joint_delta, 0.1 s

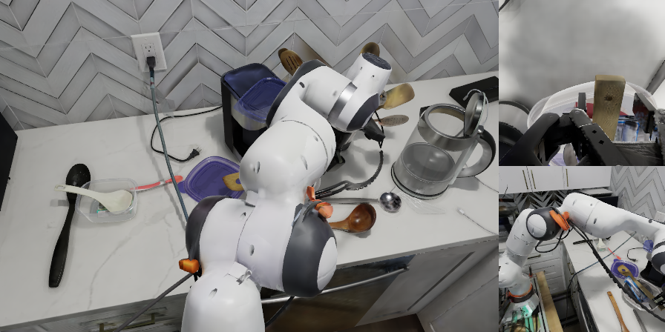R joints -22 35 -28 -77 27 100 -142, 539 -420 74, 2 22 -98, -100 3 -2, 50. Camera -1 -39 865, 59 -20 -78, -31 -95 0

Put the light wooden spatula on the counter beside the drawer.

R507493499476501529497501
